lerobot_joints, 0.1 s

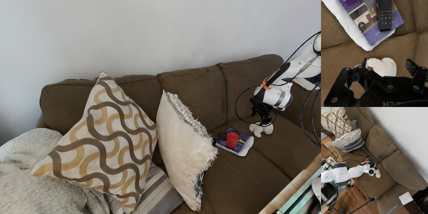R joints -38 56 2 -108 19 170 53, 487 -368 150, 15 0 -99, 93 -33 14, 88. Camera 77 708 884, 68 -45 -58, -53 -85 4
{"j1.pos": -38.3, "j2.pos": 55.8, "j3.pos": 2.0, "j4.pos": -107.6, "j5.pos": 18.9, "j6.pos": 169.9, "j7.pos": 53.4, "grip.pos": 100}

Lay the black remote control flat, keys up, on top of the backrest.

{"j1.pos": -35.8, "j2.pos": 56.0, "j3.pos": 2.7, "j4.pos": -105.2, "j5.pos": 18.6, "j6.pos": 163.9, "j7.pos": 54.7, "grip.pos": 100}
